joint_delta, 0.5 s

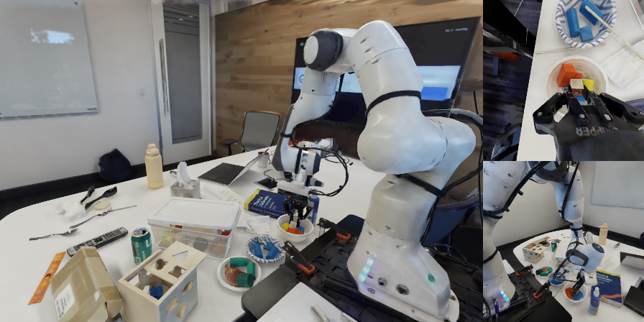R joints -22 38 -5 -134 33 157 24, 362 -183 61, -11 25 -96, 99 12 -8, 30. Camera -93 579 633, 68 -65 -33, -68 -73 4

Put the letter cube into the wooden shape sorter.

R523420465462469457525470
